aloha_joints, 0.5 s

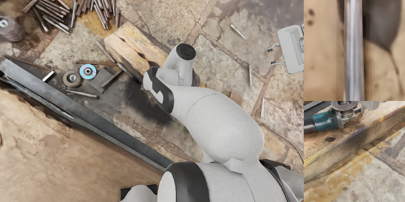R joints -37 61 70 -93 -25 124 -27, 648 -164 355, -11 56 -82, 98 19 0, 49. L joints -12 38 -1 -112 -9 147 -7, 582 284 154, -7 -8 -99, 73 -68 0, 41. Camera 390 542 883, 10 -24 -96, -3 -97 24
[-0.209, 0.662, -0.019, -1.960, -0.161, 2.561, -0.117, 0.53, -0.653, 1.057, 1.227, -1.616, -0.429, 2.166, -0.469, 0.63]

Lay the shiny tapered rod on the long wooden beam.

[-0.212, 0.495, -0.004, -1.986, -0.147, 2.419, -0.132, 0.52, -0.653, 1.057, 1.227, -1.616, -0.429, 2.166, -0.469, 0.63]
